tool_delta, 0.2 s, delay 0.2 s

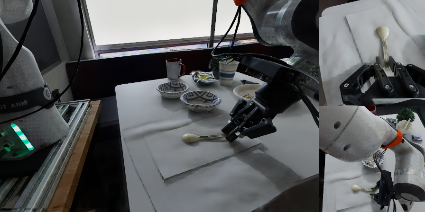R 171 263 331, -66 75 0, 2 2 100, 29. Camera 287, -3 46 89, 100 6 0

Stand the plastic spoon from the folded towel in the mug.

R499507503497498500501
